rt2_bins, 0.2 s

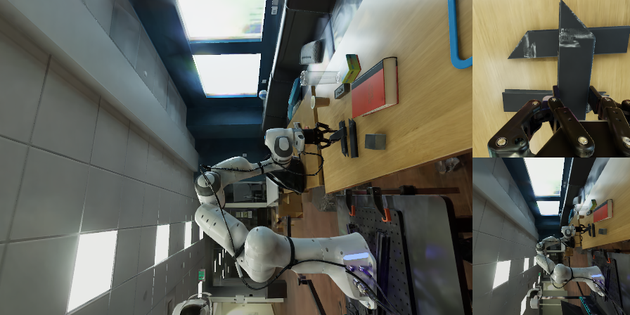R 493 284 73, 1 2 -100, 100 -1 1, 42. Camera 193 -828 516, 18 98 4, 0 4 -100

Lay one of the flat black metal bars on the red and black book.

0 132 117 135 128 127 155 248
